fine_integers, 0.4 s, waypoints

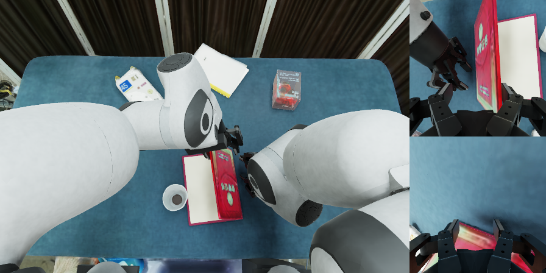R 354 -143 35, 50 28 -82, -84 -9 -54, 50. L 362 -65 158, -24 -33 -91, -10 94 -32, 70. Camera 135 -15 873, 36 0 -93, 2 -100 1
35409,-14333,3453,-19621,16452,-2851,5009,36196,-6486,15821,824,-28425,4818,6994

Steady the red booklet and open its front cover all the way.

35373,-14317,3435,-19609,16453,-2843,5045,36884,-7489,16167,1541,-28025,3990,7000
